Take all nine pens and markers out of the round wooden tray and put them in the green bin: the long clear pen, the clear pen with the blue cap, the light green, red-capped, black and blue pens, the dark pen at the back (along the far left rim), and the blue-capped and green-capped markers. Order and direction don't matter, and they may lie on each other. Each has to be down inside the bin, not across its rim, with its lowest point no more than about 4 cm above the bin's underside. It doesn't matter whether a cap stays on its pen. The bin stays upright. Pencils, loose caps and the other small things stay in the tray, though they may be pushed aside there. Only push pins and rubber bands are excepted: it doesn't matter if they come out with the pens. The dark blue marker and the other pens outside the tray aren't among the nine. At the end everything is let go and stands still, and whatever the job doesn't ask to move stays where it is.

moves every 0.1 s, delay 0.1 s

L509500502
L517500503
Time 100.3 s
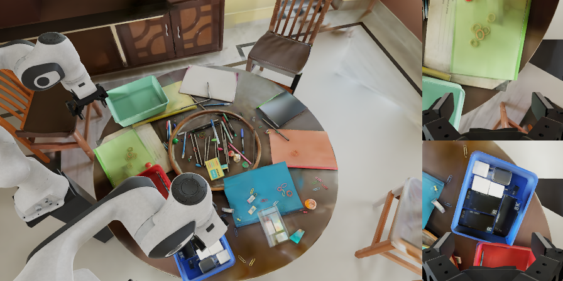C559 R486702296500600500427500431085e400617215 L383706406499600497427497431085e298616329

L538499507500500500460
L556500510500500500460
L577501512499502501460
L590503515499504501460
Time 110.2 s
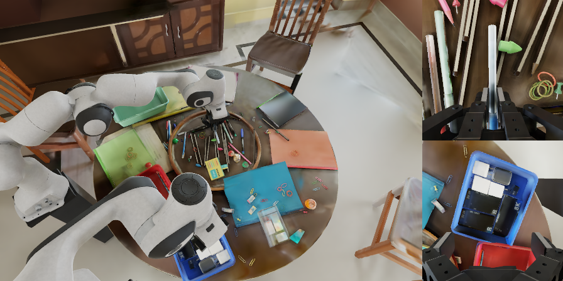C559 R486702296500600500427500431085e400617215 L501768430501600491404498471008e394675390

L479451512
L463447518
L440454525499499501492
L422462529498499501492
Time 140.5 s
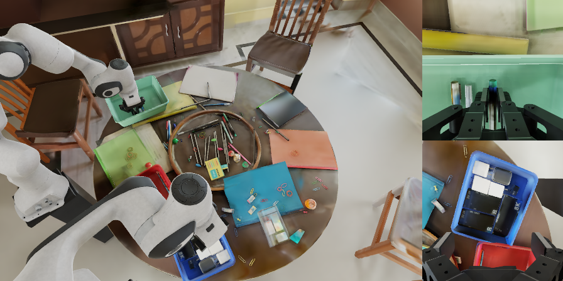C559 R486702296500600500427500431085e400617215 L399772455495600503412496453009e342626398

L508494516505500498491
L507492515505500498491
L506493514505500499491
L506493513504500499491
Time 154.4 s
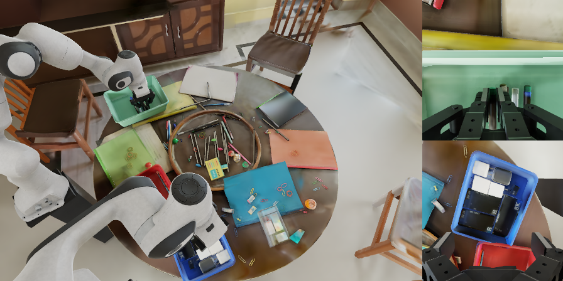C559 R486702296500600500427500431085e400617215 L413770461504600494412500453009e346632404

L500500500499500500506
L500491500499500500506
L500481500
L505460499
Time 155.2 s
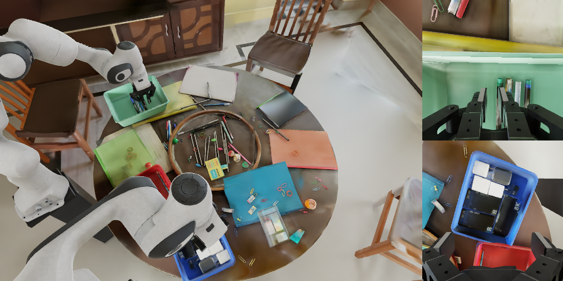C559 R486702296500600500427500431085e400617215 L418756462504600496414502449015e345627398

L573474473497463502500
L570494475496457503500
L564506481496454503500
L559513487496453503500
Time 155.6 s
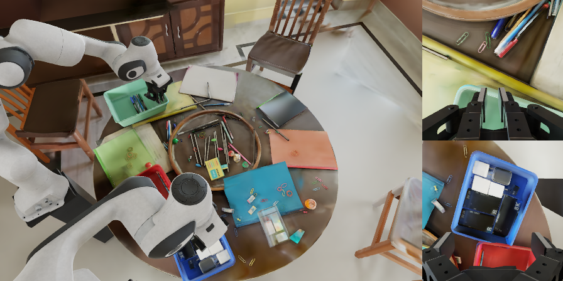C559 R486702296500600500427500431085e400617215 L438745453505600499438502422015e351626392

L557515491497453503500
L557515492497452504500
L559514492497452504500
L565515490498452504500
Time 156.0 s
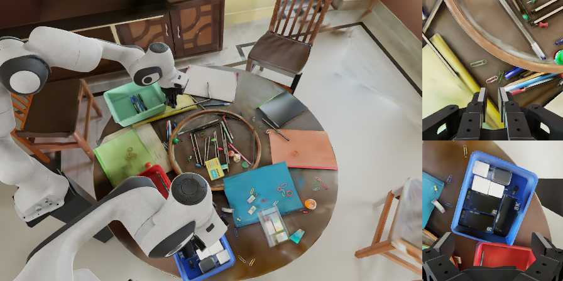C559 R486702296500600500427500431085e400617215 L455747448504600500482501402015e362631392

L570517489498452504500
L575525487498459504500
L579533486497466504500
L568543490497478503500
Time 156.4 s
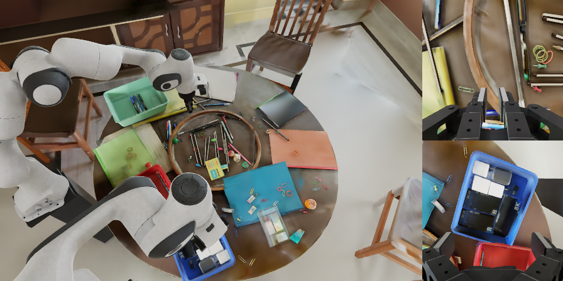C559 R486702296500600500427500431085e400617215 L474749443502600502528501404015e374641391

L556550495497487502500
L537548501497494502500
L522542506497496502500
L511528508498498502500
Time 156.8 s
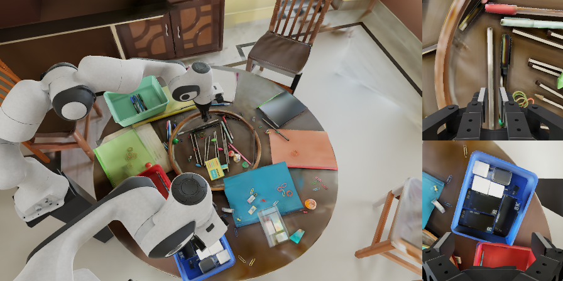C559 R486702296500600500427500431085e400617215 L490761438501600501541501409015e386656390

L506515507
L503506504
L502503502
L501503501
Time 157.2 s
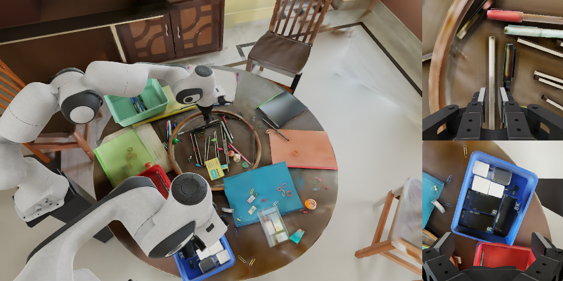C559 R486702296500600500427500431085e400617215 L492765440501600501542501409015e388662392

L500505500
L501505501
L501505501
L501503501
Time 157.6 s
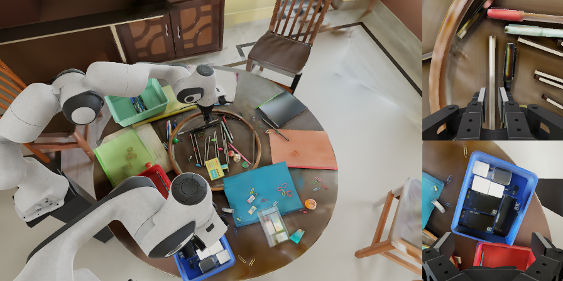C559 R486702296500600500427500431085e400617215 L491766440499600500542501409015e389664392

hold
hold
L500498499
L500498499
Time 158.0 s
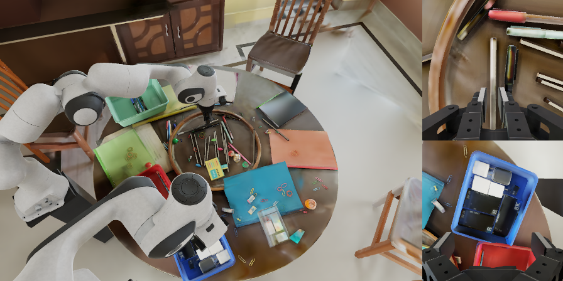C559 R486702296500600500427500431085e400617215 L492767441499600500542501409015e389665392

L499499498
hold
hold
hold
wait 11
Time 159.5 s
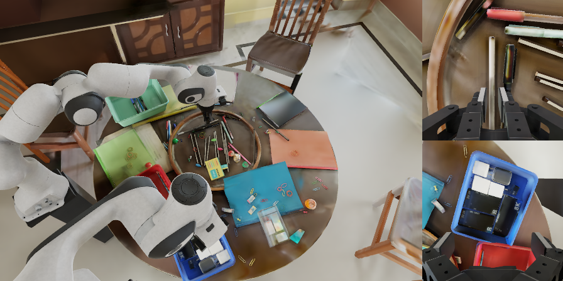C559 R486702296500600500427500431085e400617215 L492767440499600500542500409015e389665392

hold
hold
hold
hold
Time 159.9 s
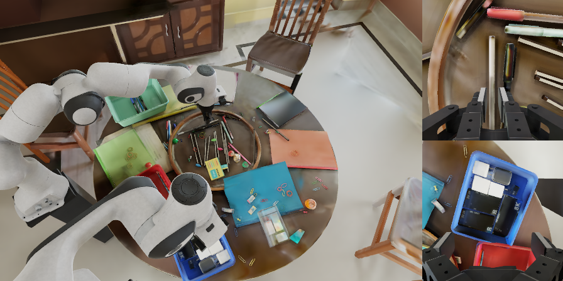C559 R486702296500600500427500431085e400617215 L491766440499600500542500409015e389664392

hold
L501504501
L500508501
L500511501
L501512501
L503512502
L505512502
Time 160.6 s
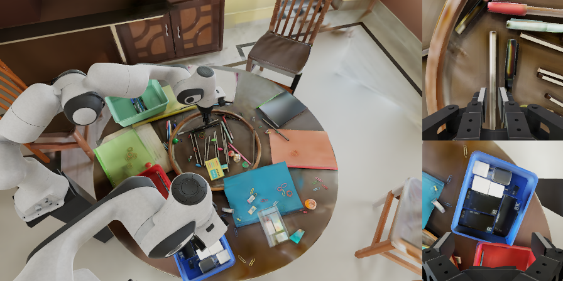C559 R486702296500600500427500431085e400617215 L490768440498600500542500409015e389664392

L506512502
L506512502
L506513502
L506513502
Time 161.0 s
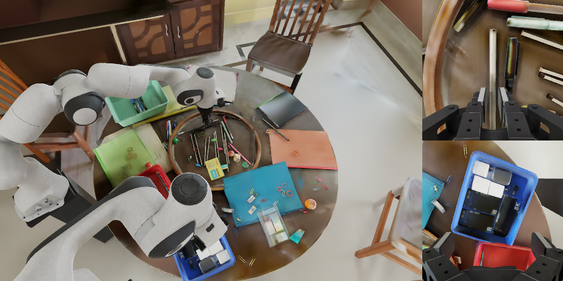C559 R486702296500600500427500431085e400617215 L490769440498600499542500409015e389664392

L506513502
L505512502
L506512503
L506511503
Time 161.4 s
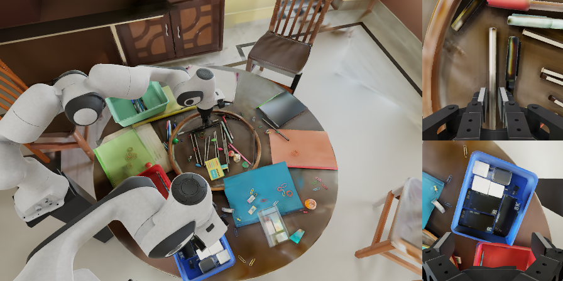C559 R486702296500600500427500431085e400617215 L489771439498600499542500409015e389665392

L506511503
L507511503
L507510503500501498485
L507510502500501498485
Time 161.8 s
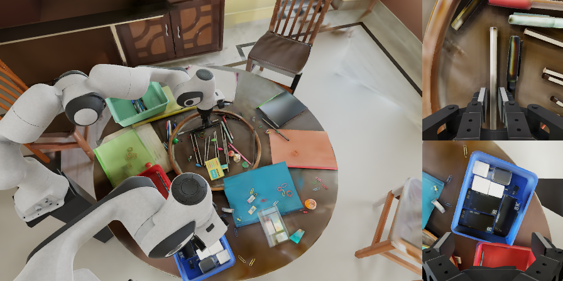C559 R486702296500600500427500431085e400617215 L489772440498600499542500409013e389665392

L507510502500500498489
L507510502500500498493
L507510502500500498493
L507509502500500498493
L507509502
L506509502
L506509502
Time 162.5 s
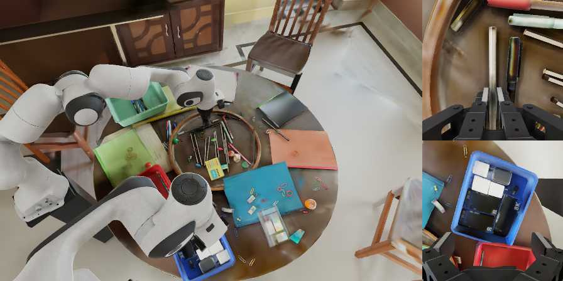C559 R486702296500600500427500431085e400617215 L489772440498600500542500409007e389665392

L506509502
L505509501
L505509501
L505509501
L505509501
L504509501
L504509501
L504509501
L504509501
L504502501
L504495501
L504479501
L504464501
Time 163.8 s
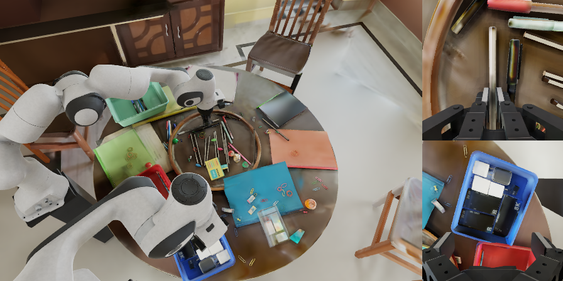C559 R486702296500600500427500431085e400617215 L490772440499600500542500409007e389665392

L500442502
L493424501
L467419507499504502493
L444422514498506503493
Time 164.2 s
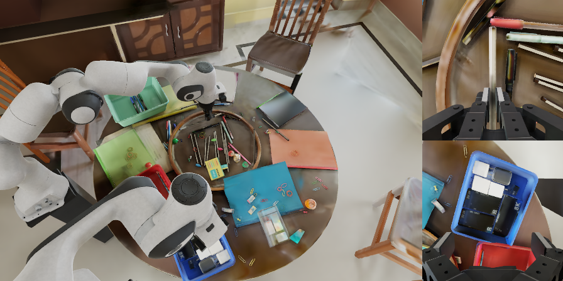C559 R486702296500600500427500431085e400617215 L493760442502600501541500409007e387660392

L418442520498510503493
L401461522497512504493
L393478521497514504493
L394488518498516502493
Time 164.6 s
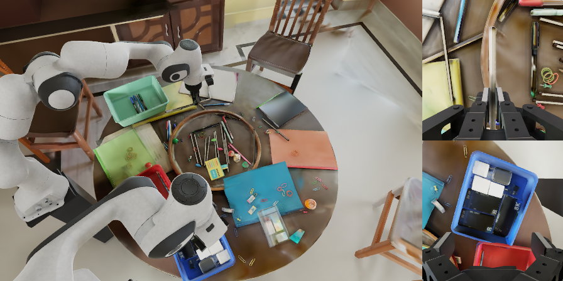C559 R486702296500600500427500431085e400617215 L471743455501600501531500405007e374643393

L397492516499517501493
L399492514499517501493
L401493514500515501493
L403495515500514501493
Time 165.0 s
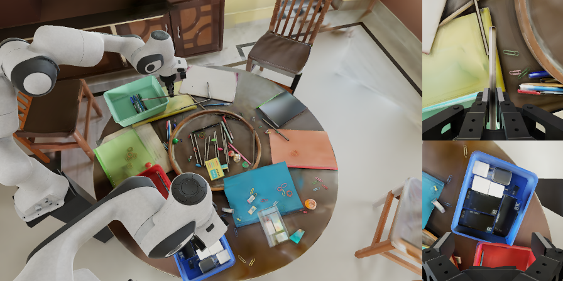C559 R486702296500600500427500431085e400617215 L446744464500600500517500401007e362633394

L408506515500510500493
L412517515500507500493
L431536509500504500493e484493501
L450550503e497505509
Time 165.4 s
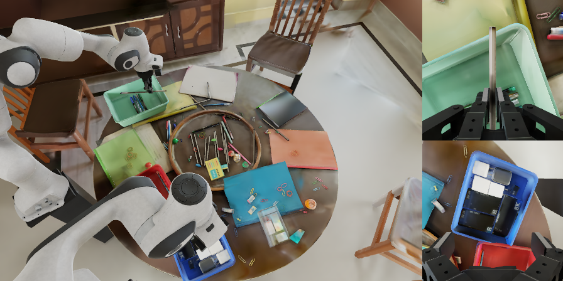C559 R486702296500600500427500431085e400617215 L419749473500600500507500400007e352628395

L475553495
L492553492
L502542493
L504532496
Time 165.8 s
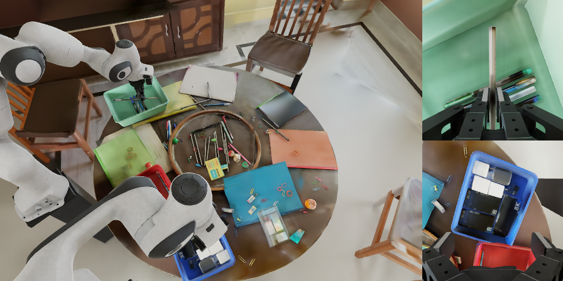C559 R486702296500600500427500431085e400617215 L408767473500600499506499400007e352631400

L503516498
L502505501
L502497502
L502496502
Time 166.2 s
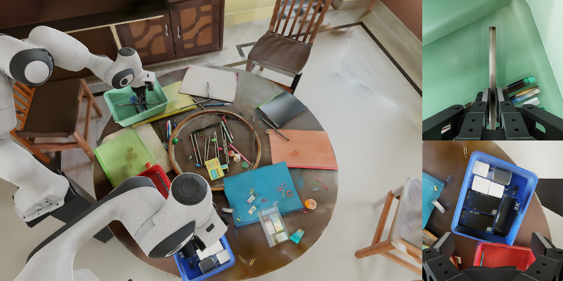C559 R486702296500600500427500431085e400617215 L409772472501600499506499400007e354634402

L502496501
L501496501
L501497500
L500497500
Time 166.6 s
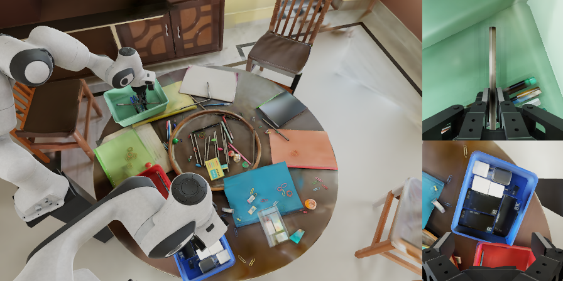C559 R486702296500600500427500431085e400617215 L410772473501600500506500400007e354634402

L499498500
L498498500
L497499499
L498499499
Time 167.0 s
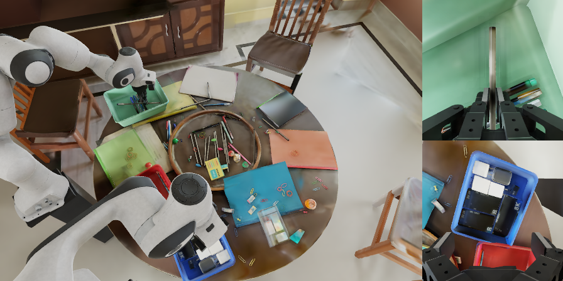C559 R486702296500600500427500431085e400617215 L410771473500600500505500400007e354634402

L498499498
L499499498
L499499498
L499499498
L499498499
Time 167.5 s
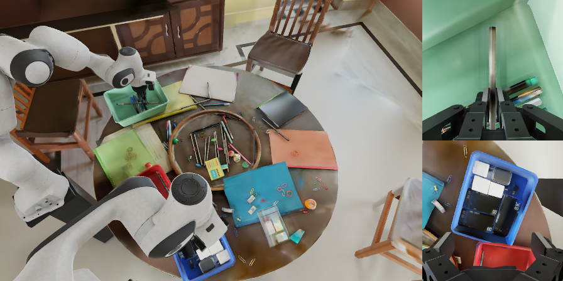C559 R486702296500600500427500431085e400617215 L409771473500600500505500400007e354634402

L500498499
hold
hold
hold
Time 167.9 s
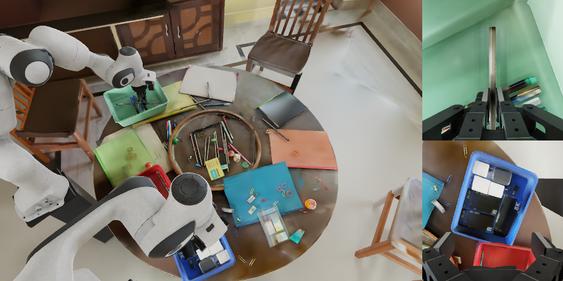C559 R486702296500600500427500431085e400617215 L409771473499600500505500400007e354634402

hold
hold
hold
L500500499500500500518
L500499499500500500518
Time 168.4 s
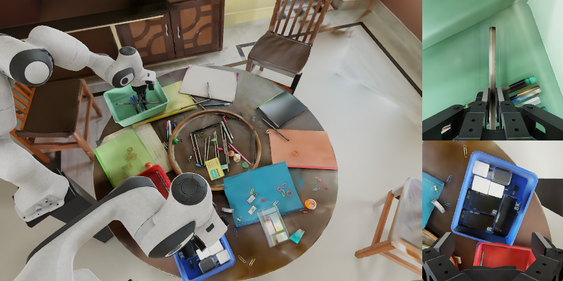C559 R486702296500600500427500431085e400617215 L409771473499600500505500400008e354634401

L500490499500500500517
L500480499500500500508
L504459497
L508441495
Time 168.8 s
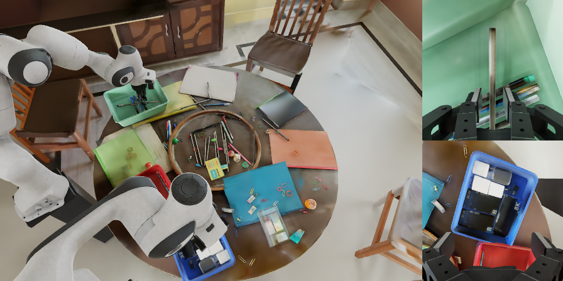C559 R486702296500600500427500431085e400617215 L409767473499600500505500400025e353631399

L529435485
L549437476500498499500
L570457466499494499500
L582479460499491499500
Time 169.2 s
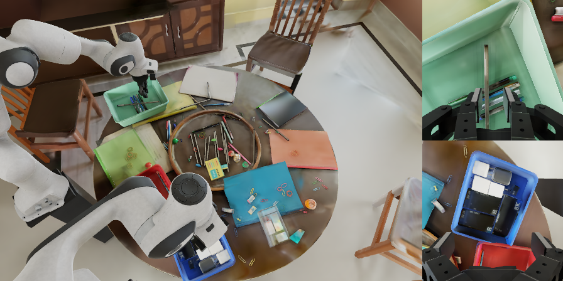C559 R486702296500600500427500431085e400617215 L417749469499600501507501400025e352626393

L588499459499489499500
L588512462498487499500
L589519467498486499500
L590522471499485499500
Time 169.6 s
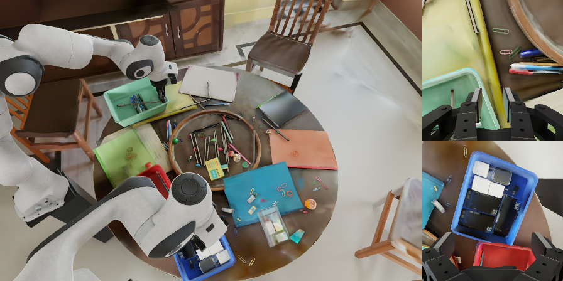C559 R486702296500600500427500431085e400617215 L446744452499600500519501402025e361629388

L591523473499486500500
L592524473499487500500
L589529475499489500500
L587535477500492500500
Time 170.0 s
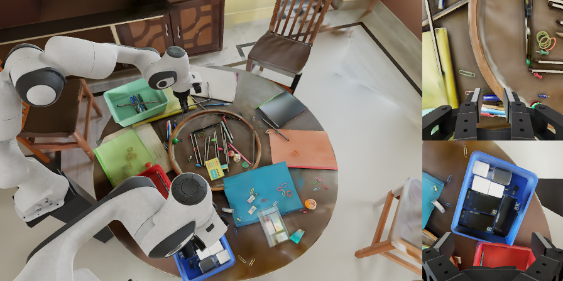C559 R486702296500600500427500431085e400617215 L468747441500600500531500405025e372637388

L571544485500495500500
L558551491
L539550501
L525545507
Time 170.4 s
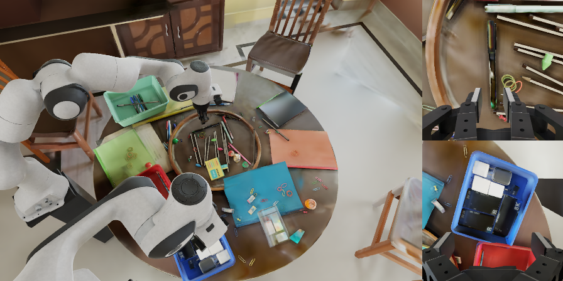C559 R486702296500600500427500431085e400617215 L487756432499600500535500407025e384651388

L515530510
L510518510
L508509509
L506505507
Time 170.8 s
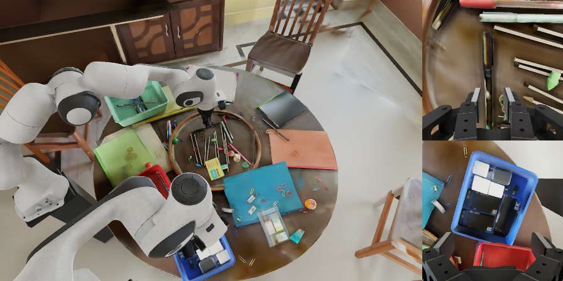C559 R486702296500600500427500431085e400617215 L491765433499600499536500407025e388659389

L505506505
L504507504
L503508503
L503507502
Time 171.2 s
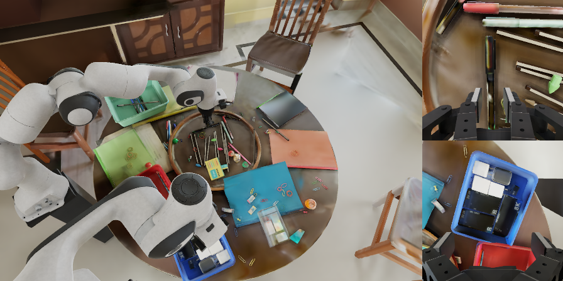C559 R486702296500600500427500431085e400617215 L492764434500600500537500407025e389660389

L502504501
L502501501
hold
L500498500
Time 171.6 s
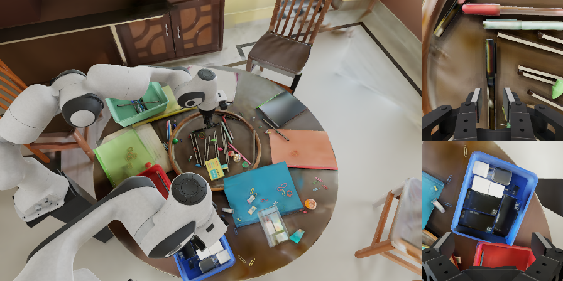C559 R486702296500600500427500431085e400617215 L493766435500600500537500407025e390662389

L499498500
L498499499
L498499499
L498499499
L498499499
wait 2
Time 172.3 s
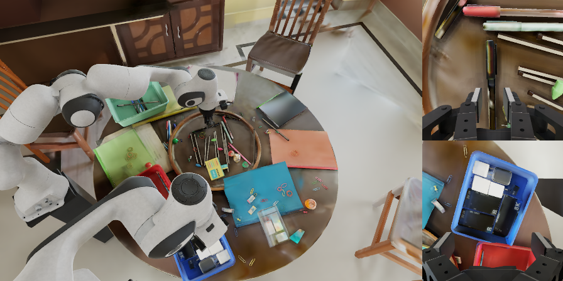C559 R486702296500600500427500431085e400617215 L492766435499600500536500407025e390662389

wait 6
L500504500
L501509501
L501513501
L502516501
L503517501
L505517501
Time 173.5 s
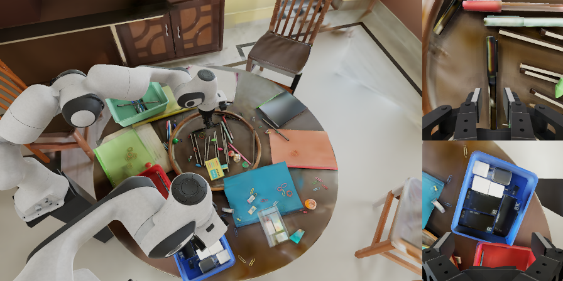C559 R486702296500600500427500431085e400617215 L491768435498600500536500407025e390662389

L506515501
L506514501
L507512502501501497500
L508512502501501497500
